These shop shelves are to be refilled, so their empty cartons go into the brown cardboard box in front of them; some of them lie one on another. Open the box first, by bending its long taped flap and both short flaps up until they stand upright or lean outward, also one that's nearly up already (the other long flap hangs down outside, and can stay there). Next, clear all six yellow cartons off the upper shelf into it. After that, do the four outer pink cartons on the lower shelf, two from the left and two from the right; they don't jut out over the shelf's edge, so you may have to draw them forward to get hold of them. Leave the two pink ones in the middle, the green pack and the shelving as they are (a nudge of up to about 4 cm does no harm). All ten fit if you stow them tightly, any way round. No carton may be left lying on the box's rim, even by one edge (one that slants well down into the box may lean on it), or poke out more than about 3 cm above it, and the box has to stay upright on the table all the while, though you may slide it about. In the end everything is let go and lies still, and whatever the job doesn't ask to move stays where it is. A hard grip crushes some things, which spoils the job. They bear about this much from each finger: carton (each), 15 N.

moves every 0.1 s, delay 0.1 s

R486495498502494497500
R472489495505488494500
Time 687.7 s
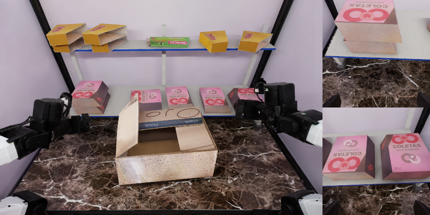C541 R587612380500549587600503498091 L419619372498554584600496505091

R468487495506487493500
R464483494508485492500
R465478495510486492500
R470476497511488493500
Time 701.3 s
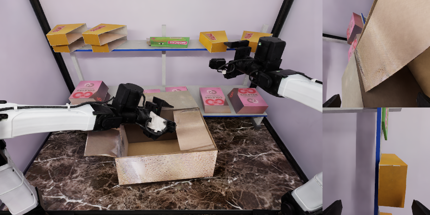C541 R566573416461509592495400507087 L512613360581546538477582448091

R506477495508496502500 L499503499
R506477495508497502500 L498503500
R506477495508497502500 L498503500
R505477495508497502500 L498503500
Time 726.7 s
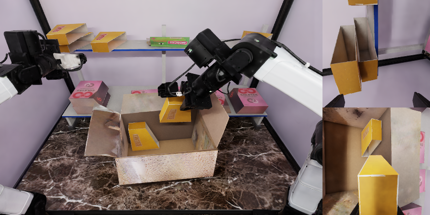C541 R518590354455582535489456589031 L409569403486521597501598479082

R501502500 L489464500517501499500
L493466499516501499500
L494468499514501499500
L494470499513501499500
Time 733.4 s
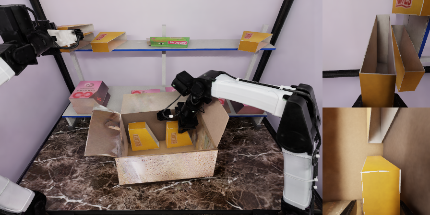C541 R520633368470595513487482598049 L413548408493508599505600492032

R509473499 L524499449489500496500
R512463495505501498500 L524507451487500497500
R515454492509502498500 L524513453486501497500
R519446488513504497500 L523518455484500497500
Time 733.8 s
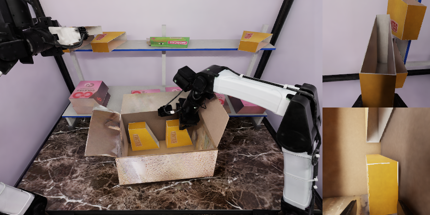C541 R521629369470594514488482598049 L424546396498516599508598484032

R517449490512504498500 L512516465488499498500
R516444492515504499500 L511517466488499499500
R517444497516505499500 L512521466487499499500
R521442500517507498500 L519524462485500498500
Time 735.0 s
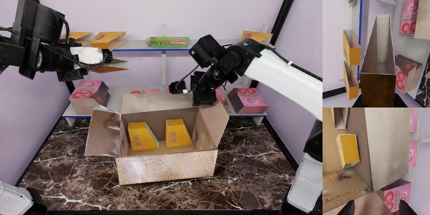C541 R532597374475583550495447585054 L449561370512550586513585449032

R536446521523508498505 L520535468483499502500
R539448523523509498500 L520533468483499501500
R530456517519507500500 L511524476488498502500
R531460517519508499505 L510524476488498502500
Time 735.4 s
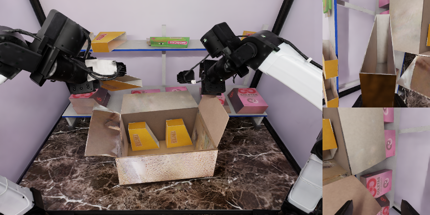C541 R540587380480575564498435576059 L459570362516563576513575436032

R533465518519508498505 L513524474487499502500
R538467523520509497500 L520527469485501501500
R543465525522510498505 L524531466483502502500
R543463526524510498505 L523534465482502502500
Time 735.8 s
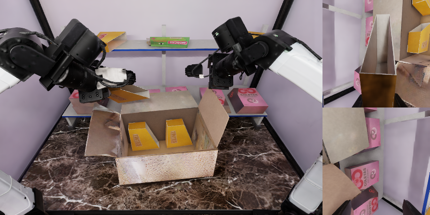C541 R548582386485567573499426567064 L466576356518570569514567427032

R543463525524510498500 L523532465482502502500
R541464525525510498505 L522531464482501502500
R541465526525510498500 L522529463482501502500
R541466525525510498500 L521530462482501503500
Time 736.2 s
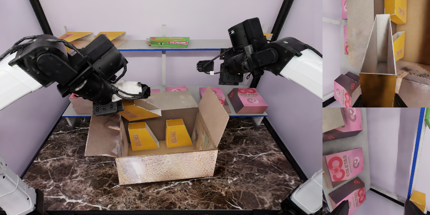C541 R560579393493555583500416555070 L476585348520580556513555417032

R530466517520508499500 L511522471486501503500
R531464517522508499500 L501514480491500504500
R534465518523509499500 L493506488495500504500
R539469517523510499500 L490502491498500504500
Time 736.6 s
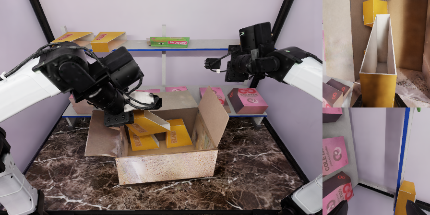C541 R568577401499542591500409542072 L482590341521586546513544411032

R543467518524511498509 L490502492498501504500
R540464517525510498509 L490503492499501505500
R537463515525509499505 L491502493499501504500
R527464508521507500500 L493501494500501503500
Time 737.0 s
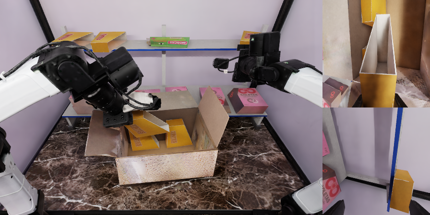C541 R580577408508529595498404530080 L481591340520587544513543410032

R521463505520505500505 L495500497
R518465503518504501505 L496499499
R519469502517504501500 L497498500
R519471501515505501500 L497498501
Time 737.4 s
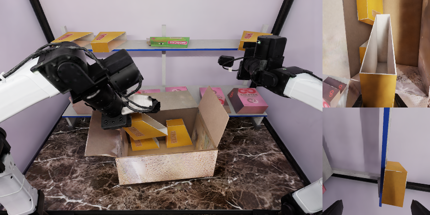C541 R587574412513517598497402518084 L480591339519588543511542410032

R514473499514504501500 L498498501
R511474499513503501500 L498499501
R511477499511503501500
R512479499510503501500 L500502501
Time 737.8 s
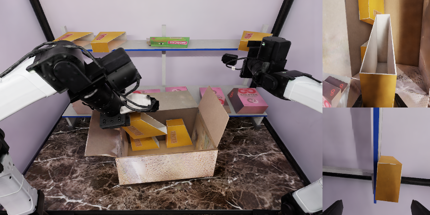C541 R591572413516510598496401510084 L480590339519588544511543410032

R512480500510503501500 L501503501
R508484499508502501500 L502502501
R505486498507501502500 L502501501
R502487497505501502500 L502500501
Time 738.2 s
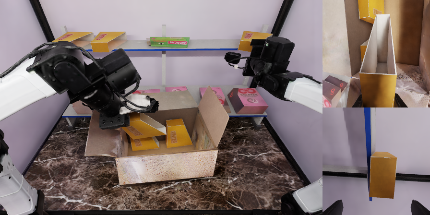C541 R594570414517505598495400505084 L479591339518588544511543410032

R502488497505501502500 L502500501
R502488497504501502500 L502500501
R502488497504501502500 L502500501
R502490497504501502500 L502500501
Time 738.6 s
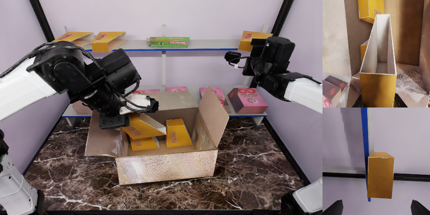C541 R594569414517503598495400504084 L479591339518588544511543410032

R502490497503501502500 L502500501
R502492497502501501500 L502500501
R502494497
R502494497
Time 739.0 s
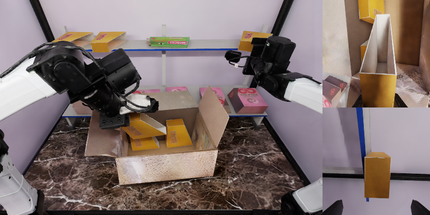C541 R594568414517502599496400502084 L479591339519588544511543410032

R501494498
R501495498
R501497499
R501498500
hold
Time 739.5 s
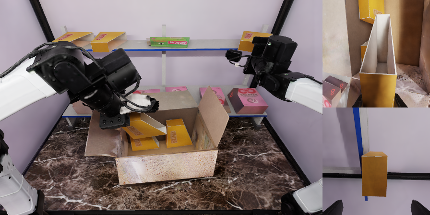C541 R594567414517501599496400501084 L480591339519588545511543410032

hold
R503498510 L501514506497499503500
R505498520 L501528511495498505500
R505499521 L501528510495498505500
R503509529 L500538512493498507500
R500516533497498500500 L501541513492498507500
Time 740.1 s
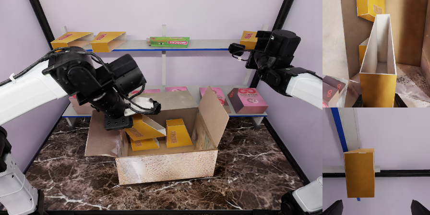C541 R597562416520498598497400498084 L480596342515589543512542410032

R499513529497497500500 L500534510493499506500
R499512531498497500500 L500538511492498507500
R499509532498497500500 L500540511492498507500
R498507527499497500500 L499534508493499505500
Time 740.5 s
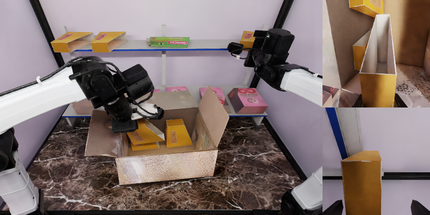C541 R598564424520499598498400499085 L481606346508592539512538408032

R498511522498497499487 L497538509492499506500
R496514516497497499487 L497538510492499506500
R495511511498497499464 L497538510491499505500
R495510507498497499471 L495539510491499505500
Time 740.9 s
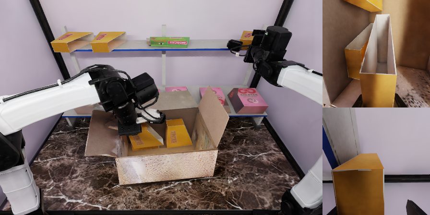C541 R599564428520498598498400499073 L481614350503594535513534407032

R495511505498498499467 L494535507492500503500
R495511505498498499484 L494529504493501502500
R496511505497498499489 L494526503493502501500
R496511505497498499500 L494525504494502500500
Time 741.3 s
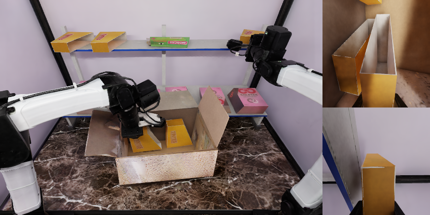C541 R599563429519498598498400499032 L480624354500596529514529405031

R496511505498498499500 L494521502494501501519
R496511505498498499500 L495516500496501501519
R496511505498498499500 L496510498496501501513
R496511505 L496509496496501502500
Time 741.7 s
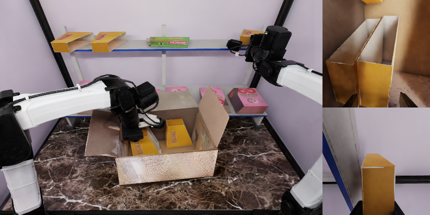C541 R599563429519498598498400499031 L480628356501596528514527405049

R497510505 L494509495496501502500
R498508503 L493509494496501502500
R499500499 L493508495496501502500
R500493494 L495504496497500502500
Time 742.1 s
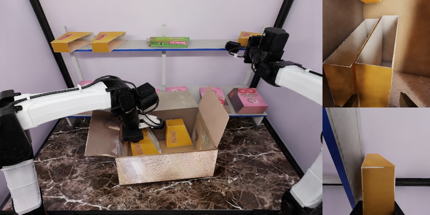C541 R598566430518500598498400500031 L480629356500596527513527405050

R500488491 L496493494
R500484489 L496483491
R488480480498498501500 L497476490
R476475471497496502500 L499471491
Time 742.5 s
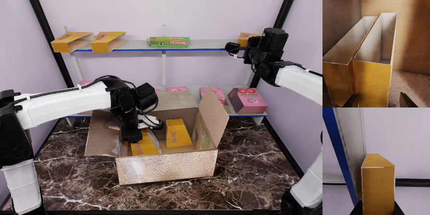C541 R598567430518502598497400503031 L479628355499597525512525404050

R468470462497494503500 L502470493
R462466458497493504500 L496468503505500499500
R466468458497494505500 L491464513510501498500
R471472460496496505500 L487459522514502497500
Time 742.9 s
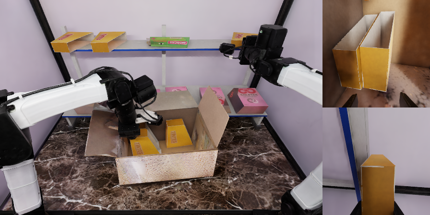C541 R587564423509508599497400508031 L478622354499597525512524404050

R483480469496498504500 L488461521514502497500
R482484469495498504500 L483453526518502495500
R481484467495498504500 L480449528521503495500
R475482463495497504500 L477446532523503494500
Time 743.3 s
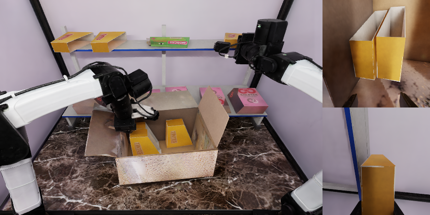C541 R578562416502514599499401514031 L474617359500595531510531405050

R480480467497498504500 L481455527520502495500
R483480466497498505500 L478461527519502497500
R484483466496499505500 L477466527519503498500
R478485463494497505500 L472466531520503499500
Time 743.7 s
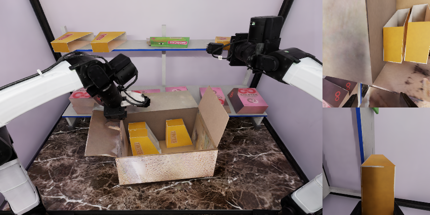C541 R568562408495520598500402520031 L468607366505590544509544411050

R482484468496498504500 L477466526519502498500
R483487468495498505500 L477462526520503497507
R484491468494498504500 L477462526521503497507
R479492465493497505500 L471462530522503497505
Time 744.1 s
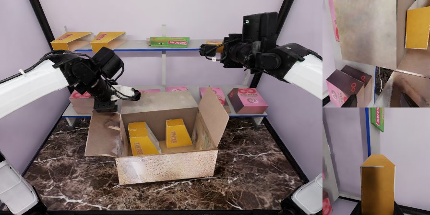C541 R558562401488527596501404527031 L460603373506584554507554416054

R483490470495498504500 L478465525520502497500
R484493472494498504500 L479463525521502497505
R484497473493498504500 L479463526522503497505
R477501470491497504500 L472462530523503498500
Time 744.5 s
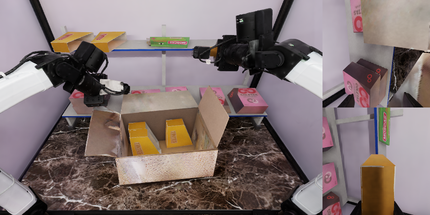C541 R550562393481532593502406533031 L451598379507576565506564424059

R481501476493497503500 L478464524520502497500
R480506477491497502500 L481459524522504497506
R481510477490497502500 L481459524522505497506
R474510472489496503500 L473459527524504497500
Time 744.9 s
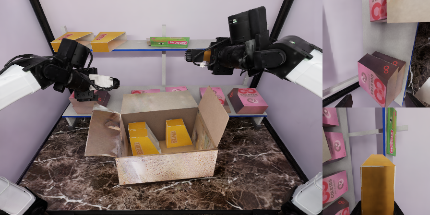C541 R542563386474539588502409540031 L442594386507567574505574433065

R479507476491496502500 L479461522521503497500
R480509475490496502500 L481459521523504497505
R481511474489496502500 L482457522524506497505
R476513469487494503500 L473456525526505497500
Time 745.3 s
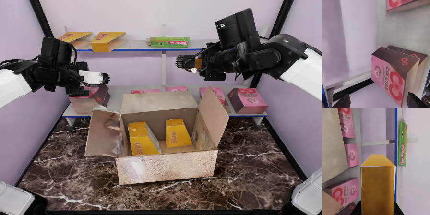C541 R533567380468546583501413549031 L433590393508557582504582442069

R480510474489495503500 L480458520522504498500
R484512473488496502500 L483455519524505498505
R487514472486496502500 L483453519526506499505
R485516467485495502500 L475453521527505499500
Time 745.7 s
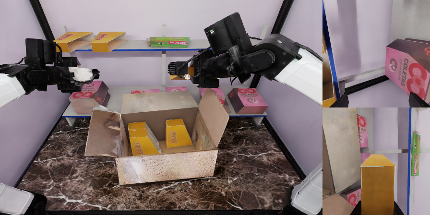C541 R526572373463554575499419558031 L424586399510546588503589454074

R485518462483494501500 L468450522529504499505
R489521461482495500500 L471447522530505500505
R493521463482496500500 L474449521530506501500
R496521463481496499500 L474451521529507501506
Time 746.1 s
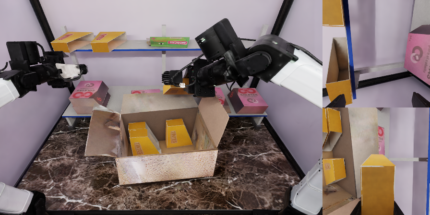C541 R521578363458564564495428570031 L411580406510529595504595470080

R498520464482496499500 L476456521528507502505
R499519467483497499500 L478461519525506502500
R500515472486498499500 L485465514522506502500
R501514474487498498500 L496468508517505502500
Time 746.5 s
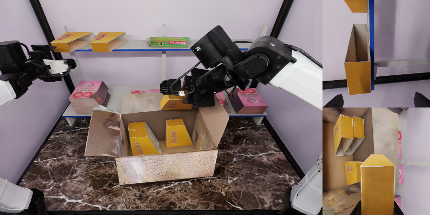C541 R519584355455573552493440579031 L401574412513511599503599488085

R501515476488498498500 L502471502514504501500
R502514478489498497500 L505476500510503501500
R502513480491498497500 L504480499509502501500
R503514482491498497500 L503483499507501500500
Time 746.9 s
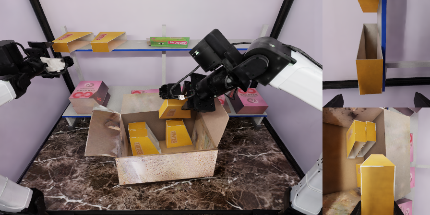C541 R518586350454577544492447584031 L400571414516504599502600496085

R503513483492499497500 L502485499506500500500
R503514483492499496500 L501487499505500500500
R504512483493499496500 L501490499504500500500
R504511485493499496500 L501493499
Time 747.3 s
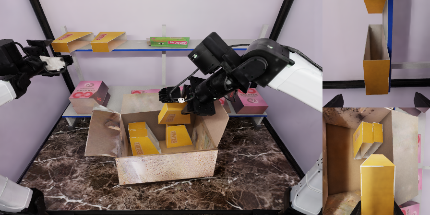C541 R518588347453579539491452587031 L400568414516500599501600500085

R504511488494499496500 L501496500
R505509490496499496500 L501498500
R504508492497500497500
R505507492497500496500
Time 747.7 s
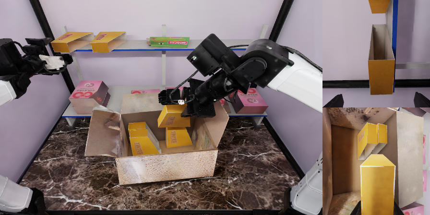C541 R518590345453581536490454588031 L400567414516498599501600502085

R505506492497500497500
R504504493498500497500
R503502496
R502501498
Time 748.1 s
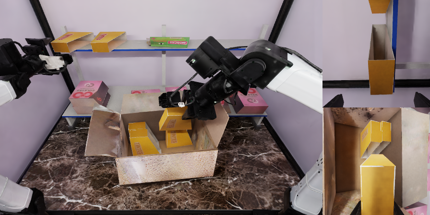C541 R518591344455582535489456589031 L400567414516498599501600502085

hold
hold
R500498501
R499498502
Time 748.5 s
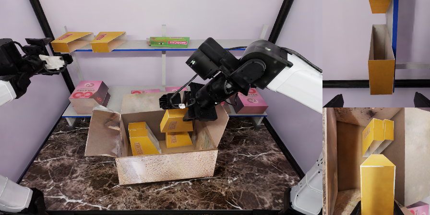C541 R519592343456583534488457590031 L400567414516498599501600502085

R499498501
R499498501
R499498501
R499498501
R499498501
R499498501
R499498501
R499498501
R501512506498500499500 L502498508
R502526512495500498500 L503497517500499500500
R502530513495500497500 L503497518
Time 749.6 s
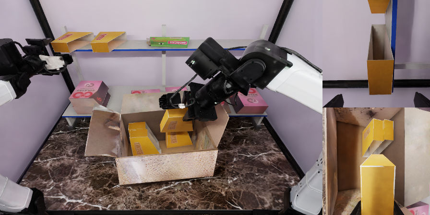C541 R519592343456584533488458590031 L400567414516498599501600502085

R503540516493500495500 L505500524
R501541517493500496500 L504502525499498500500
R500536514493499497500 L503500522
R501540515493499496500 L504500523500497500500
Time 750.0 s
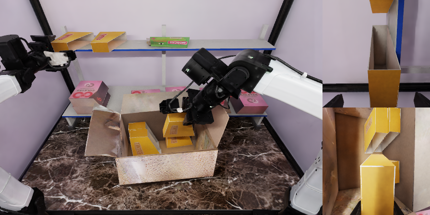C541 R520602347461588529489464593031 L401566421516498599501600502085

R501541515492499496500 L504500524500497500500
R502536513493499497500 L503499521
R503540514492499496500 L502500517500498501488
R503542514492498497500 L500502512499498501488
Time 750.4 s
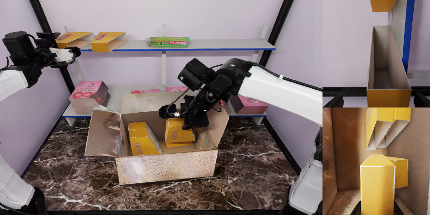C541 R521612352466591523489471595031 L403566427515498599502600501083

R503534510494498498500 L501499508500499501492
R504535510494498498500 L502499506500499501471
R503532509494498498500 L502501504500500501471
R503531510494498499500 L502501504500500501467
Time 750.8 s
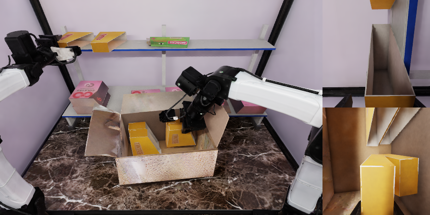C541 R522621355469593518488477597031 L402566428514499599502600501054

R503533510494498499500 L502501504500500501484
R504532508494498499500 L502500504501500501489
R504529507494498500500 L501500503
R503521504496498500520 L501498502
